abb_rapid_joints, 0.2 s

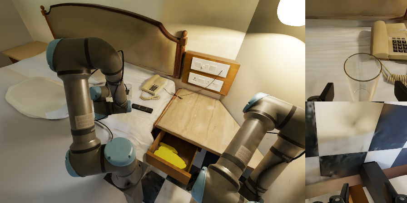R joints 74 -19 142 -181 -65 62, 197 -53 0, -37 52 -77, -93 -18 33, 54. L joints 126 -55 132 -221 -118 19, 465 597 360, 86 2 -50, 3 -100 0, 88. Camera -206 -9 1044, 65 35 -68, 47 -88 0
T_ROB_R: MoveAbsJ [73.8,-18.6,142.4,-180.7,-65.0,61.8], vmax, fine, tool0;
T_ROB_R: g_MoveTo 53.6;
T_ROB_L: MoveAbsJ [126.4,-55.1,132.3,-220.7,-118.0,19.4], vmax, fine, tool0;
T_ROB_L: g_MoveTo 87.6;

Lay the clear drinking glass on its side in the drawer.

T_ROB_R: g_MoveTo 53.3;
T_ROB_L: MoveAbsJ [125.5,-52.6,130.9,-222.2,-117.3,18.8], vmax, fine, tool0;
